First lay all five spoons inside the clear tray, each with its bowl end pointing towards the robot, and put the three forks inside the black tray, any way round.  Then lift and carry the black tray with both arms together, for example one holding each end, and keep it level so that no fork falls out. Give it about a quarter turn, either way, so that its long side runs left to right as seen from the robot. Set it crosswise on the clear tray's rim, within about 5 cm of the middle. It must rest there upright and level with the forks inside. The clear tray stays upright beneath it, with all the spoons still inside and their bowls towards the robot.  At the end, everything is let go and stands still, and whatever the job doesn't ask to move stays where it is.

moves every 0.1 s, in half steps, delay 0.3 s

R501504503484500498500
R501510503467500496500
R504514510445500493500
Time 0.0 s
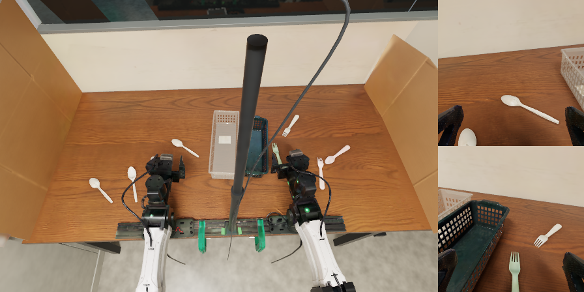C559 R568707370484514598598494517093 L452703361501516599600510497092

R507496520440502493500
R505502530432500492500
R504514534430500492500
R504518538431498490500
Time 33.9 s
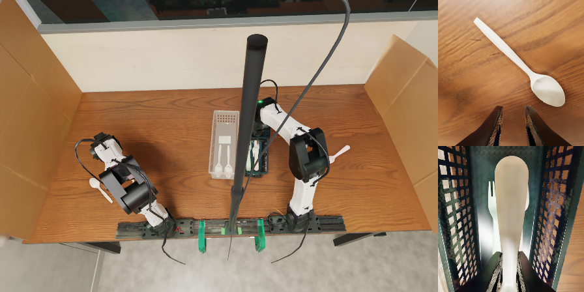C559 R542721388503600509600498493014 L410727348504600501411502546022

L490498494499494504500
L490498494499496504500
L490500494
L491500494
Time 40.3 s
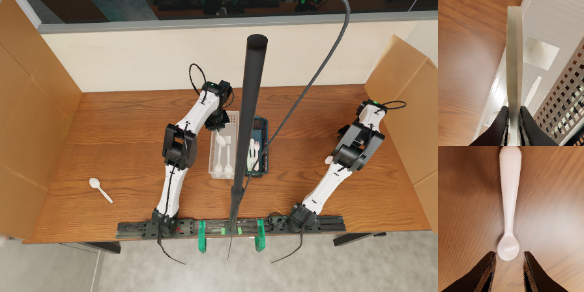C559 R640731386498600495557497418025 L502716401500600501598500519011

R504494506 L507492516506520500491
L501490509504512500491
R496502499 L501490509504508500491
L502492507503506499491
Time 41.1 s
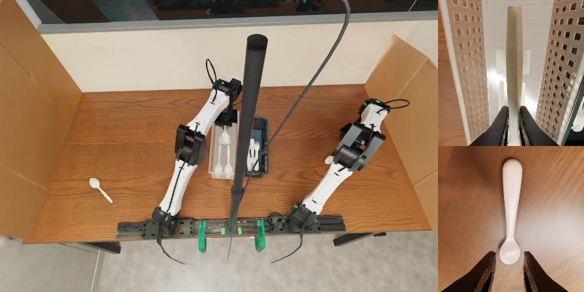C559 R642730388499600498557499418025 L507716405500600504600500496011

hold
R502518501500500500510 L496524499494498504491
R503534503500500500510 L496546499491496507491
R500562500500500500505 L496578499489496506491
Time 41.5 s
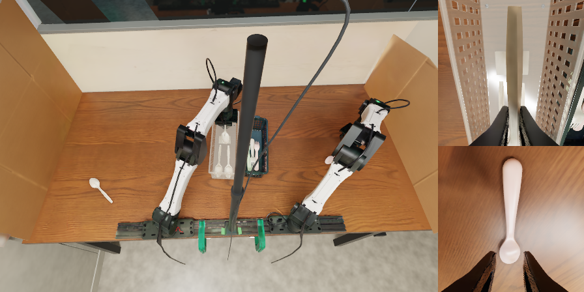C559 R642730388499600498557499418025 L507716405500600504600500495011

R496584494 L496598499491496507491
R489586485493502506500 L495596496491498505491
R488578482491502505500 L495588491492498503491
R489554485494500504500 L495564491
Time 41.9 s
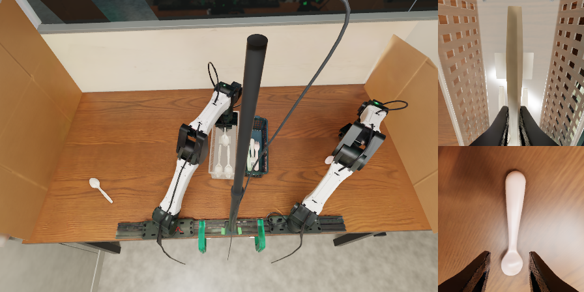C559 R644736390501600501557500418034 L507726406498600500600502495011

R491538486 L496546490
R492526488 L497526492
R492520488 L498514495
R490518487 L498508495
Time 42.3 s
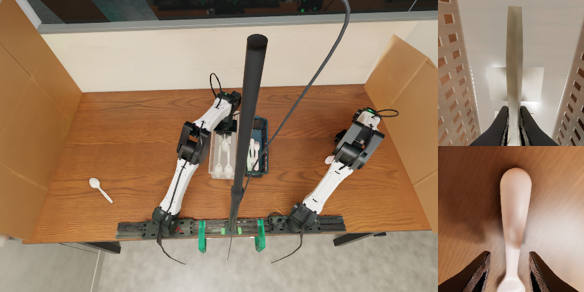C559 R643744389500600499557500418034 L507737405496600497600504494011

R490516487 L500508496
R490516487 L500508496
R493512491 L500508496
R498506495 L500506496
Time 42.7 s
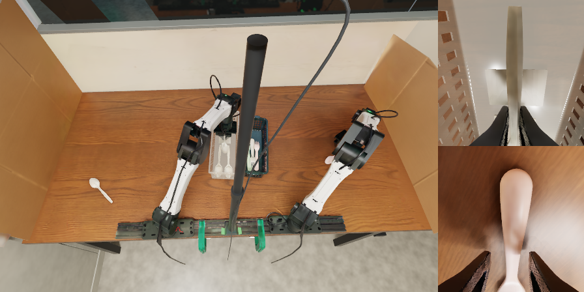C559 R643745389500600499557499418034 L507738405496600497600504494010

hold
hold
hold
hold
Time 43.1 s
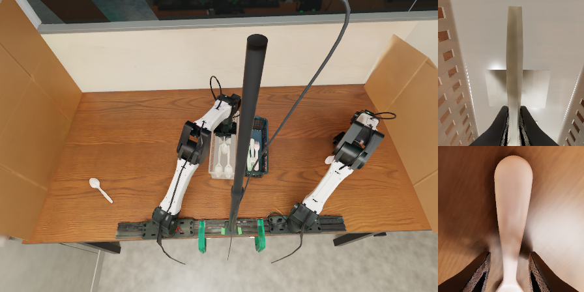C559 R642747388499600498557499418034 L506740405496600496600504494010

hold
L500496500
hold
L502496501
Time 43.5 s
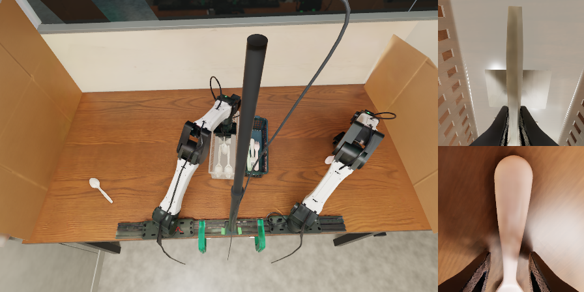C559 R642747388499600498557499418034 L506740404496600496600504495010

L502494501
L502494501
L502494501
L502494501
L502494501
L501494503
L501494503
L501496503
L501496503
L501496503
R498500499500502500466 L501496503502500501514
R498500499500500500466 L501494503502500501512
R500500496498502499487 L501464503507488498509
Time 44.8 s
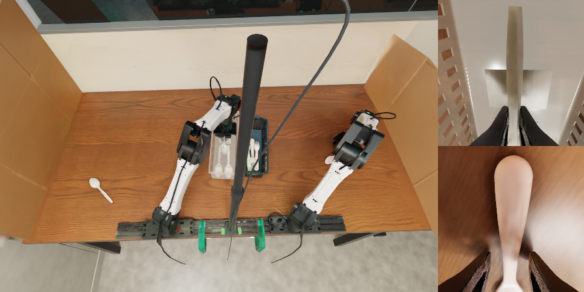C559 R642747388499600498557499418034 L506740404495600496600504495010

R500498494498502499487 L501434503511478494500
R478478496498496499487 L491382501520454488500
R457460496499490497490 L481340494524436484500
R425422500500482496490 L448346473519416484500
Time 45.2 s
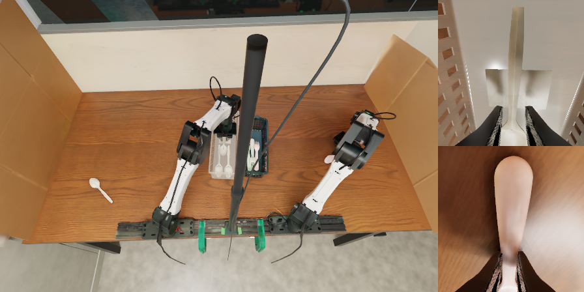C559 R642747388498600499557501418014 L506739405496600497600504499022

R398386509502474494490 L413376459511402483500
R391356526511470489490 L375436442498396488500
R394346529516472487490 L356476430491394490500
R389358520513474488490 L351502426488398491500
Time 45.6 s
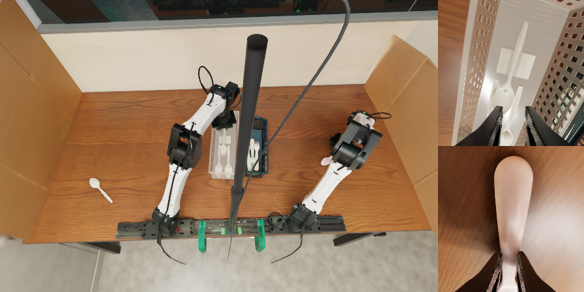C559 R631742385495600493563497423014 L501712401504599511594492533022

R384374516510474491490 L353506426488402493500
R373390521513474490490 L355506425490404494500
R367398527517474490490 L357506426491406494500
R358412527519476490490 L356508423491408496500
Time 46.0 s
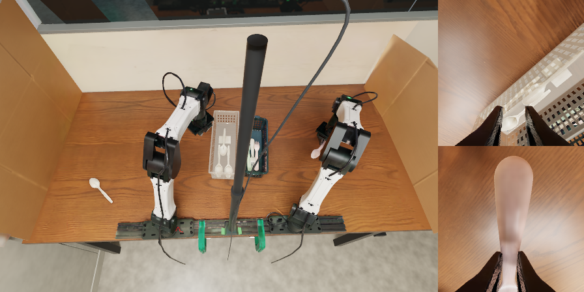C559 R610723386499600492577496436014 L476709389503600507563492577022

R352426525518478492490 L356508423491410496500
R349444522516480493490 L357510422491410496500
R348452519516480493490 L360510419488412497500
R346460519515480495490 L361512417488412497500
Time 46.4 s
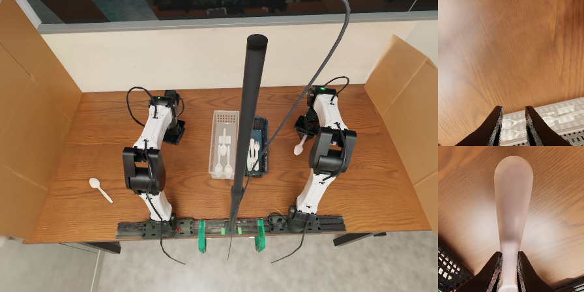C559 R589715388502600493587494451014 L454708379502600506524494597022

R346470520514482497490 L362516415490412498500
R346488520510482496490 L362526415490410498500
R345502516506480496490 L366532415490410498500
R345510516506478496490 L368544415490408498500
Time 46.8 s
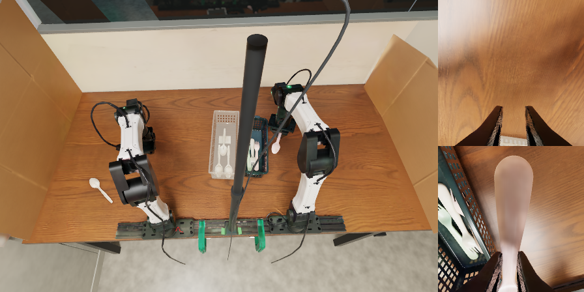C559 R559712389506600497595493469014 L426708366501600504468497595022

R345510516508478497490 L366558419490408498500
R358510517507480498490 L369576418490406494500
R371508516507482498490 L372584417488404491500
R403502515507488498490 L386578424490410492500
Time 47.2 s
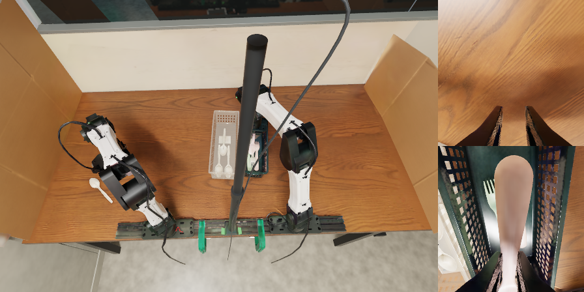C559 R533716390509600497598490485014 L402711354499600505425496566022

R428496514508492501490 L395568435491416494500
R458488513508496501490 L417546454494436498500
R478482513509500504490 L437534464494450498500
R487480510507502503490 L466524478494470498500
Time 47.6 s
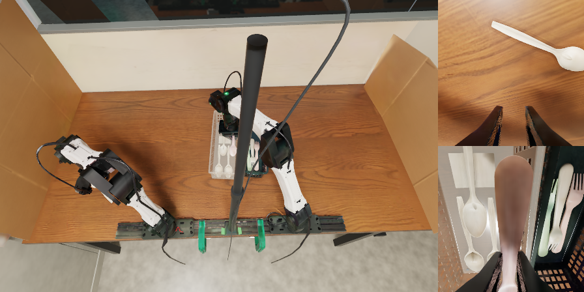C559 R515721391512599497599488497014 L382723342502600502403501523022

R488480508507502503490 L479518487496484500500
R488480508507502503490 L488514491496492500500
R488482508507502503490 L491514490494496498500
R491486505506502502490 L493514491494496498500
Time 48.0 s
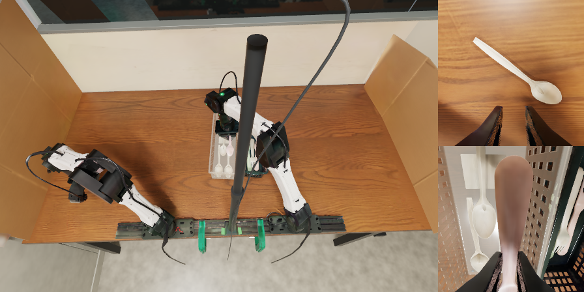C559 R514721391512599498599488497014 L375725339502600502400501504022

R493492502 L493514491494496498500
R496496500 L496514490494498498500
L497510492
L497504497
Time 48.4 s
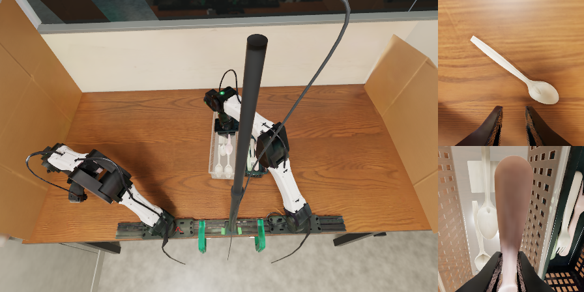C559 R513719392511599500599489496014 L375726339502600502400502502022

hold
hold
hold
hold
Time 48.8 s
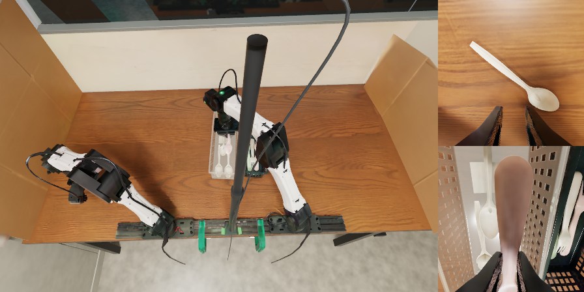C559 R513718392510599501599490495014 L374727338502600500400502502022

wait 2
R500522500497500497490 L498518499502500501540
R502544501495500496490 L498536499502500501540
R503578499495500496490 L506554496501500498524
R505604493493500495490 L519568490497500490506
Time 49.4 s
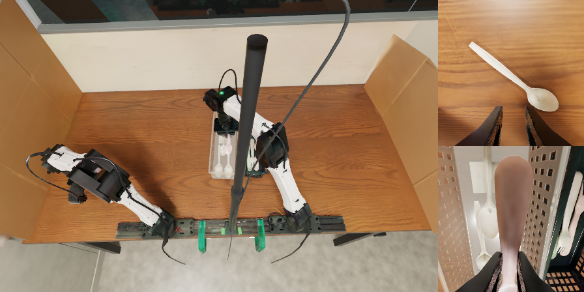C559 R513719392511599500599489495014 L373727339501600500400501502043

R511604487492500493490 L522570489497500490500
R511590487493500495490 L520568488497500490500
R511568487495500496490 L522558489498500493500
R511552487495500496490 L522550489498500493500
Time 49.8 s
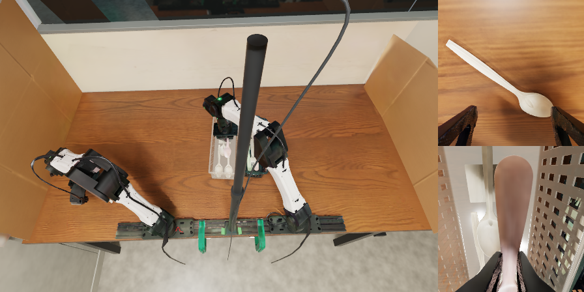C559 R512730393511599500599489496014 L371734339498600502400498502067

R511532489 L523538490498502493500
R508522490 L521530491498502493500
R508516490 L521522491498500493500
R508516490 L521516491498500493500
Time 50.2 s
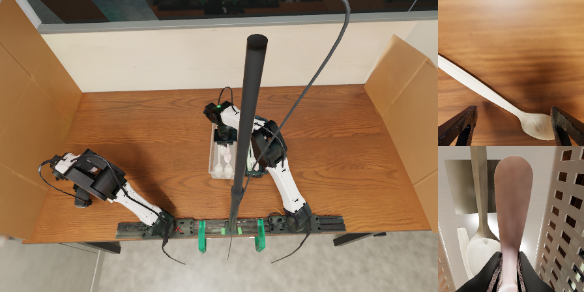C559 R512740393512599499599488496014 L371742339498600502400498501067

R508514490 L521514491498500493500
R508514490 L521514491498500493500
R507510494 L521514491498502493500
R503504497 L516510493498500493500
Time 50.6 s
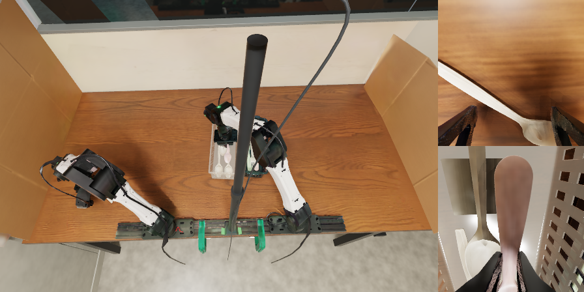C559 R512741392512599498599488496014 L371743339498600502400498501067

L510506497
L504504500
hold
hold
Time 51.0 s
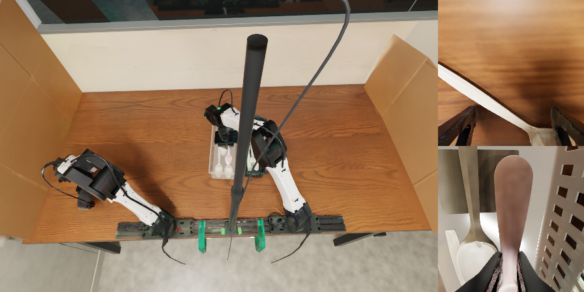C559 R513742391513599497599487496014 L373744338500600501400500501067

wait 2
R499498502500500500514 L502498501502502501460
R499498502500500500511 L502498501500502500460
R499470502501494503508 L502498501500502500460
R499442502502490505500 L498496499499500502473
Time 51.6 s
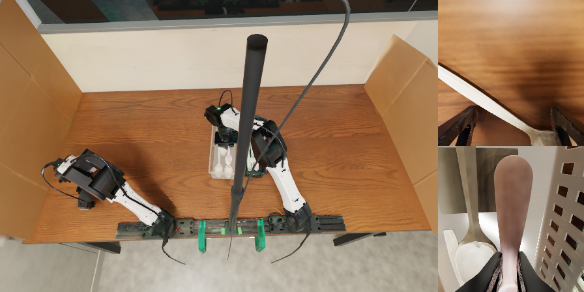C559 R513742391513599497599486496016 L373745338501600501400501501046

R496394505504480510500 L497496501501500503488
R490346515508474518500 L497496501499500502491
R498326538514454529500 L500496500499500502491
R510328551517436539500 L498496499499500502491
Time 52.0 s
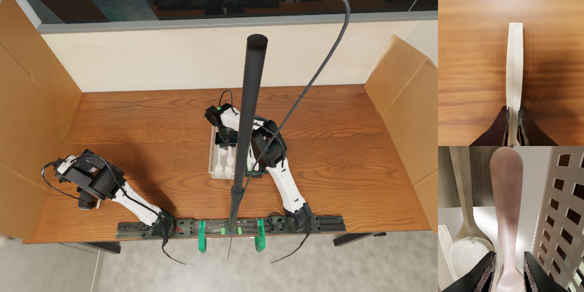C559 R515740389516598494599484499025 L374745338502600501400502501010

R540372563514420540500 L513470505499516502491
R557414568513408537500 L526446510499532502491
R564448566513400533500 L545400522502558505491
R562464561515394532500 L554362537504578510491
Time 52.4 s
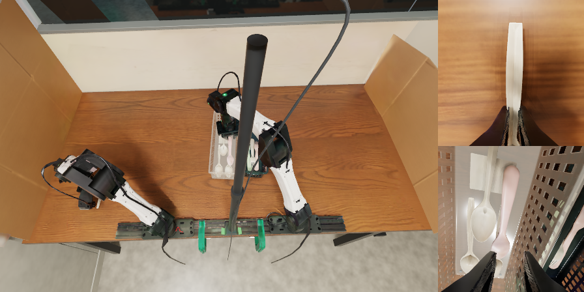C559 R516721395507600500598494518025 L374745338502600501400502502010

R561470557518392531500 L569356549506594513491
R560468556523390533500 L574366557507602516491
R557468557528390533500 L588394561507606516491
R553472562532392532500 L600416561505606515491
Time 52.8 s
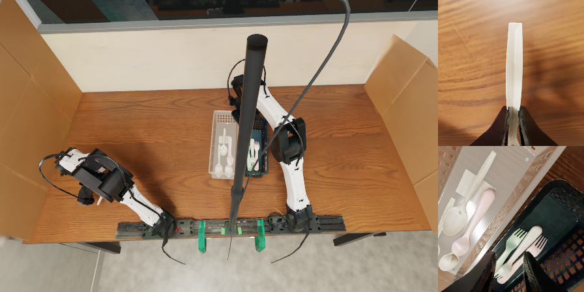C559 R531716409489599505579506561025 L386729340506600498406506534010

R542478562534398533500 L616444561504606512491
R534496556531406530500 L630468558500604511491
R519504538523422524500 L638486553496602509491
R507502526520438521500 L641490552494600509491
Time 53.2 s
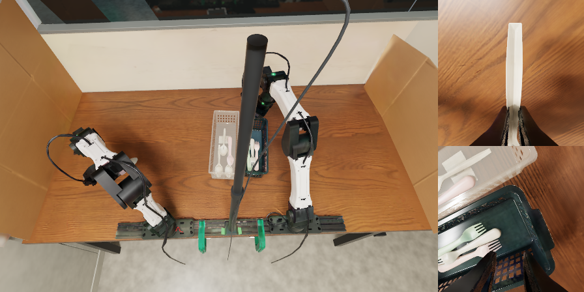C559 R542714419476597508548505588025 L402716349501600500434501575010

R493492517515458517500 L641490552494598509491
R488484508511474515500 L638490553496596509491
R489484506507484514500 L638490555496596509491
R491486505504490510500 L635490560496596509491
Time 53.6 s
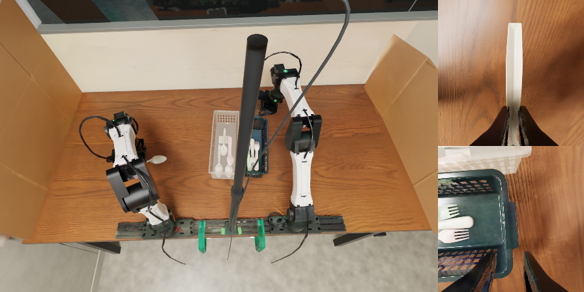C559 R548716426466594506515499599025 L426714360499600499486501599010

R493486506503494510500 L636490569497596507491
R494488504503496510500 L637488572497598507491
R495492502501498509500 L637488572497598507491
R498496499 L640490571497600507491
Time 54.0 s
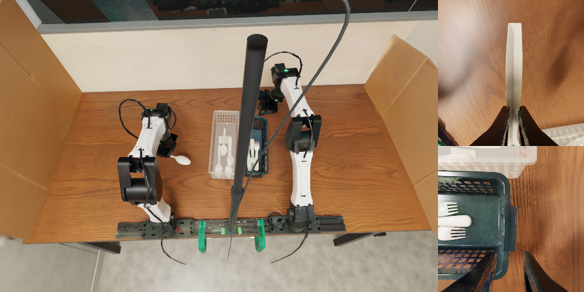C559 R547715426463593506507496600025 L455714370495600497546505589010

L640496571497600507491
L640500571496602505491
L625504565496596505491
L611508557496588505491
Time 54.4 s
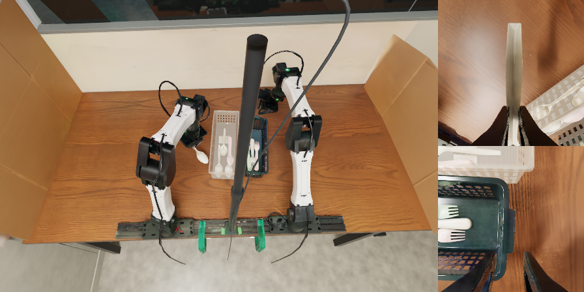C559 R547714427459591506507496600025 L480714381492600496584509553010

L582506543499570504491
L561504535501554503491
L532498521503534503491
L516496515504520501491
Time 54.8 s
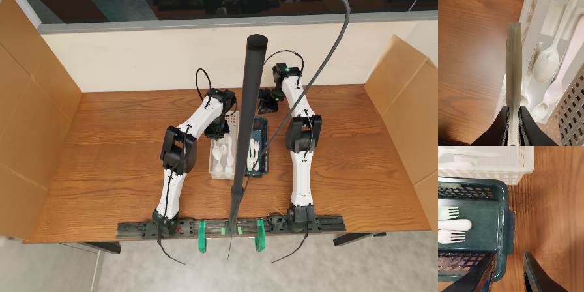C559 R546714427459591506506496600025 L499716389489599495599512510010

L507494509503510503491
L507494509504506501491
L507496509504504501491
L507498509
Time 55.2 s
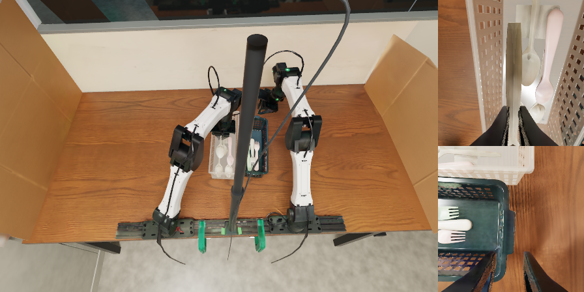C559 R546714427459591506506496600025 L502717391488599496599512497010

L506500507
L504500501
hold
hold
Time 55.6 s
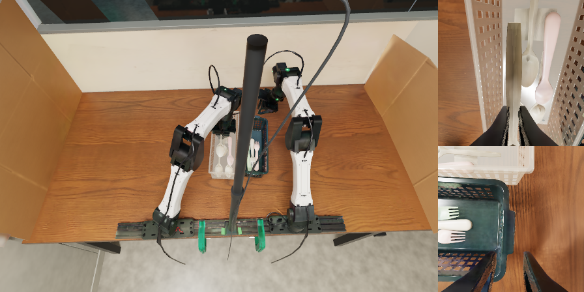C559 R546714427459591506506496600025 L503716392488599497599512496010

hold
hold
R494512498501502498519 L500522500
R489524496501504498519 L500544500
R481544488498506499510 L498580495
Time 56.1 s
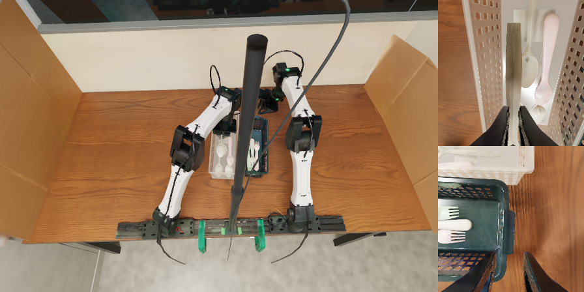C559 R546714427459591506506496600025 L503716392487599498599513496010

R474540483498506499500 L494600489
R472518484 L493594486
R470500488 L491582484
R477484493506502500500 L493564486
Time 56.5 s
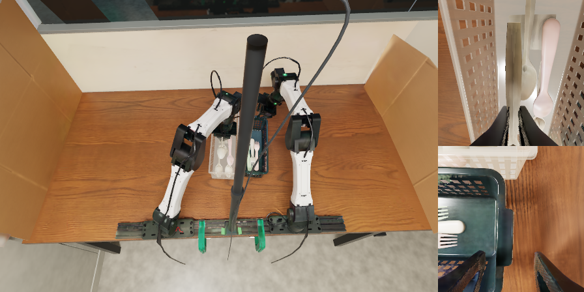C559 R546724427459591505508498600043 L504725393488599499599512496010

R483480493506502500500 L493552486494500504491
R488474493507502498500 L494534487
R490470492507502498500 L494522489
R490466492506500500500 L494516489
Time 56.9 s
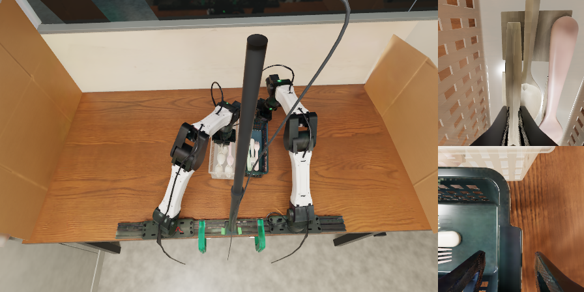C559 R543731426459591504509500600044 L503736393488599499599512495010

R490464494508500501500 L493514491
R490462494508500501500 L493514491
R491464494508500501500 L495514491
R491466496506500500500 L497510492
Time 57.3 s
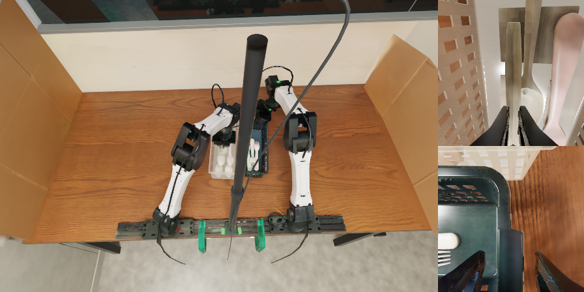C559 R543732426460592504510500600044 L503738393487599498599512495010

R494480498 L498504495
R499496497
R501504498
R503504499
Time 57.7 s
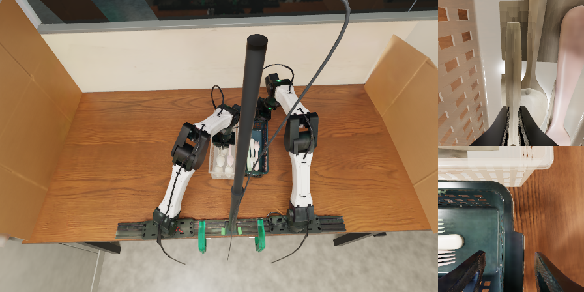C559 R541726426459591507510496599044 L503739391487599497599513495010

R502504501
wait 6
R500502500500500500495 L500498500503500499514
R500502500500500500495 L499498502503500499512
R500502500500500500490 L509468495505500498509
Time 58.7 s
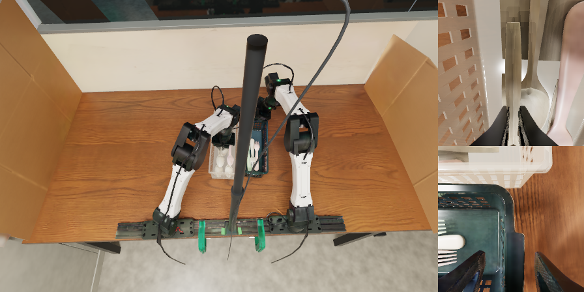C559 R542727426460591507510497599044 L503740391486599497599513495010

R500502500500500500490 L519440490511502494500
R500500500500500500490 L537394482524504488500
R500500500500500500490 L547354474532504485500
R504500491500500500490 L560340462540504481500
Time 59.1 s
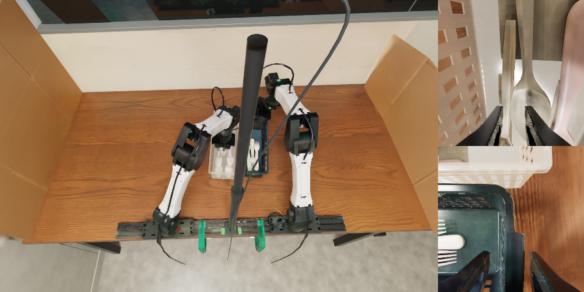C559 R542727426460591507510497599031 L504740390487599497599513494021

R507500481500500500490 L566350453542504480500
R523500470500502500490 L580402435545504479500
R536492465500502500491 L594446426552504478500
R552492471502504501495 L587488423548502482500
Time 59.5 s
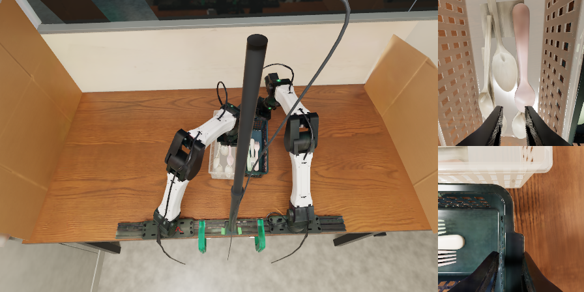C559 R542728425460591507510497599018 L514717384496599516599506489021

R565492483504504500495 L572508427545498485500
R568492491504504500495 L544510455537492489500
R566492492507502498505 L521502474529490492500
R557492492507500498500 L503488497520488493500
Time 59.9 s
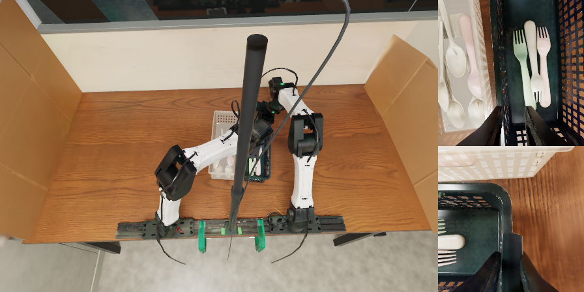C559 R546728420460591506514500599017 L531713371511591539598497480021

R550492492507498498500 L495478507513490494500
R534492496510494497500 L494474510509492495500
R519492497510492497500 L497476507507494494500
R509492499510490497500 L498476506507496494500
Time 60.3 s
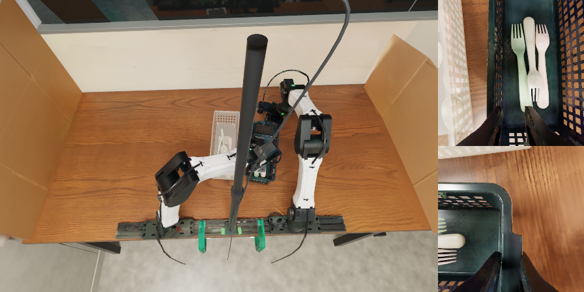C559 R557728418459591507520501598017 L536718365512585551598497481021

R507492503510490497500 L498476506505496493500
R507492503510490497500 L499480504504498495500
R507492503510490497500 L499490502
R507492503508492497500
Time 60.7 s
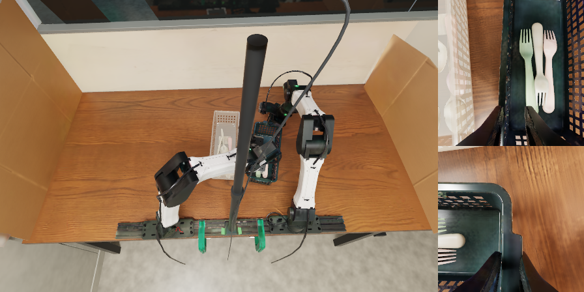C559 R558728418459591508521501598017 L536716366513584553598496482021

R507494503508494497500
R507496505505496498500
R505500504
R505502504
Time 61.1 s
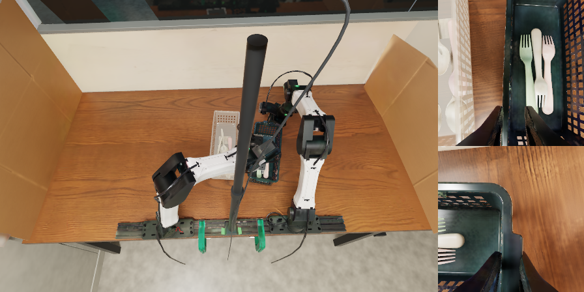C559 R558727417459591508518499598017 L536714366513583554598495483021

R503502503
R503502503
hold
L501520503500500500511
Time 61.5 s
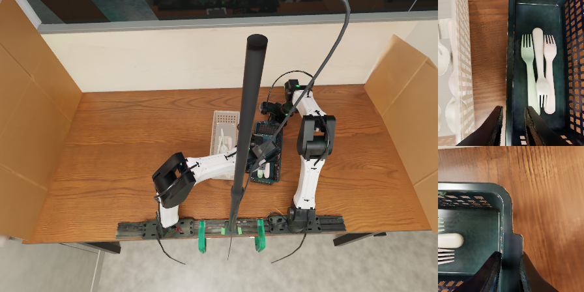C559 R559726417459591509517498599017 L536714366513583554598495483021

L500538504500500500511
L497554501499500502506
L496564499
L494558498495500507500
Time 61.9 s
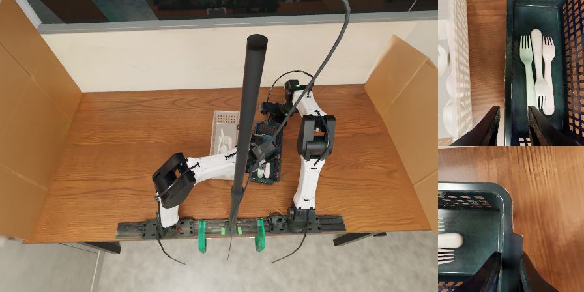C559 R559726418459591509517498599017 L536715367515583554598494483029

L494556498494500509500
L496546499494500509500
L497538497494500509500
L497532497495500507500
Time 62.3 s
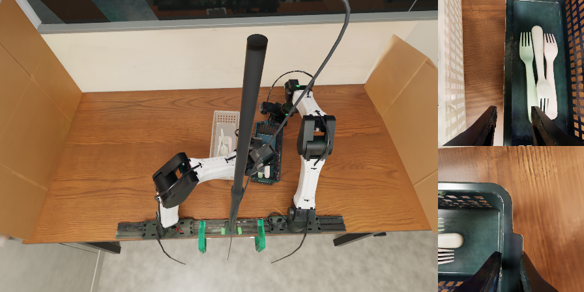C559 R559726418459591509517498599017 L537720367517582555598492482032

L497530497495500507500
L496530499495500507500
L496528499495500507500
L499524497496500505500
L499514497
